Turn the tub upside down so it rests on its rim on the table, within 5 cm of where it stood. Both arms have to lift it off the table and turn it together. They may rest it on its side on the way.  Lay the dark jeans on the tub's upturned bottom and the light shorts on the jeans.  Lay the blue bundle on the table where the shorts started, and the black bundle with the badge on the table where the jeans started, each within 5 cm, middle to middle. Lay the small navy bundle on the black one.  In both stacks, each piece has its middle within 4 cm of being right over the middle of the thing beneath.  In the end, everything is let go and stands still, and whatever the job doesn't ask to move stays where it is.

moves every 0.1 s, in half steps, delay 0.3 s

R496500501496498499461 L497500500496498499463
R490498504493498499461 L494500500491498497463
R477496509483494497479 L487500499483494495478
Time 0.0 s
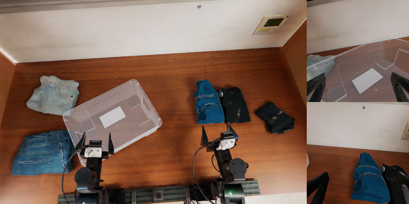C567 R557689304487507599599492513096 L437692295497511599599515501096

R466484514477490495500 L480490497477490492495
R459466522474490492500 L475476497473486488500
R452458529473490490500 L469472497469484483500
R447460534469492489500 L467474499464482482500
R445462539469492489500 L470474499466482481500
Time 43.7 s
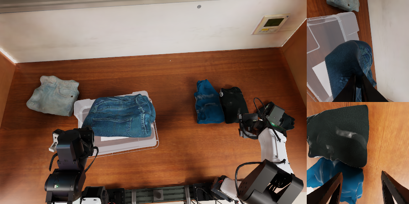C567 R595718313494590543508543410055 L433675296491565576511425566009

L463560486486486497492
L463560483484486499492
L464558485483486500492
L467556485482486499492
L467554485483484497492
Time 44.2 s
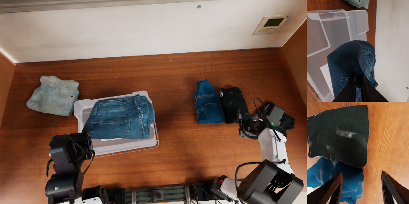C567 R595718313494590543508543410055 L430682294496567575501425567009

L466554486483484497492
L469554486482484499492
L470550488483484500492
L470550488483482500492
L470548488483482500492
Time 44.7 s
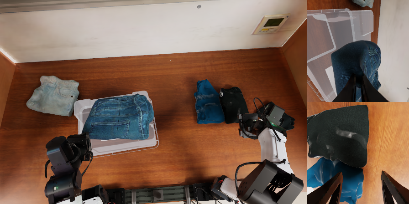C567 R595718314494590543508543410055 L429684293499568574499426568009

L470546488484482502492
L472542489484484502492
L472542489484484502492
L472540489484482502492
L472542489484482502492
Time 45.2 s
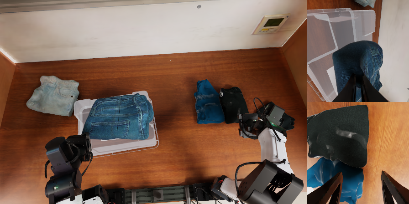C567 R595718313494590543508543410055 L429686293499568573498427568009

L473536490486484503492
L474526492489484503492
L477512495493486504492
L480508495496488504492
L486508494496492504492
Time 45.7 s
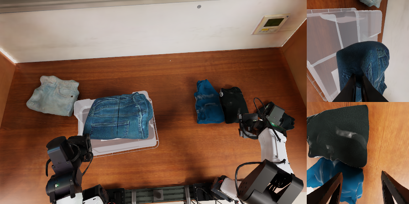C567 R595718314494590543508543410055 L428689292499571571496430571009

L490506496497494503492
L494506497
L499504499
hold
hold
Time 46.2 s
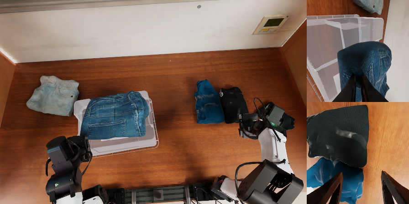C567 R595718313494590543508543410055 L426690292494572569494431572009

hold
L499502499497500500540
L499500499497500500540
L504498499500504500526
L514492503501508499500
L516486498503510497500
